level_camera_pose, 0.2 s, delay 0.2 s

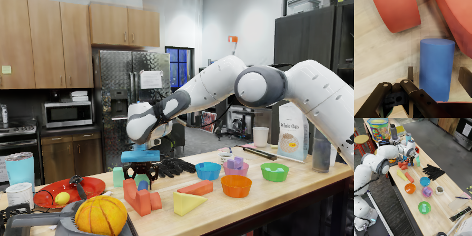R -148 420 898, 0 100 -1, -100 0 -5, 64. Camera 440, 0 15 99, 100 2 0
R463605475500600499400500495064

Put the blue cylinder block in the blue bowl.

R463605475501600500400501496064
